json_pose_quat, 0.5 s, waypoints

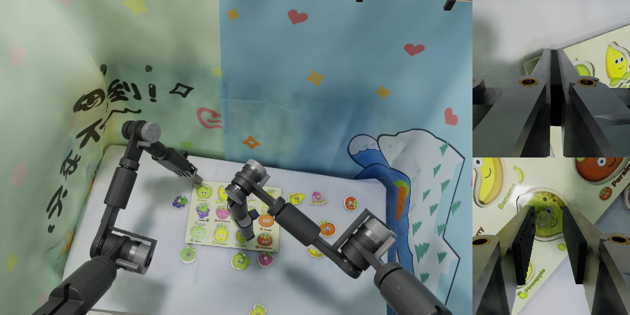R 433 24 42, 6 -8 -99, -82 -58 0, 22. L 615 189 24, 0 -50 -87, -26 -84 48, 0. Camera -11 32 1316, 49 2 -87, 7 -100 1
{"right": {"position": [0.433, 0.024, 0.042], "rotation": [0.024, 0.887, -0.459, 0.045], "gripper": 0.022}, "left": {"position": [0.615, 0.189, 0.024], "rotation": [0.257, 0.958, -0.125, 0.034], "gripper": 0.000}}

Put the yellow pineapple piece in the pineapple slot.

{"right": {"position": [0.339, 0.018, 0.049], "rotation": [0.012, 0.977, -0.212, 0.032], "gripper": 0.024}}
